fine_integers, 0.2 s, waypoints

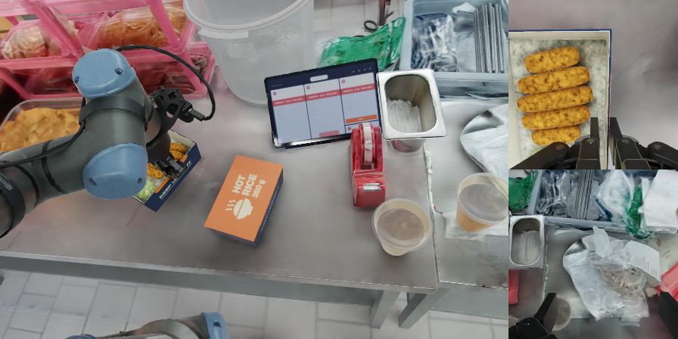R 367 -376 421, 49 -2 -87, -1 -100 2, 87. L 383 319 93, 7 13 -99, -47 -87 -15, 11. Camera 44 -42 689, 49 25 -84, 13 -97 -21
36732,-37596,42100,30199,-4,7859,8746,38314,31857,9296,-29018,7347,-510,1056

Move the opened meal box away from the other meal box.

36732,-37596,42101,30199,-4,7859,8747,37725,35937,7364,-29173,6675,-459,3
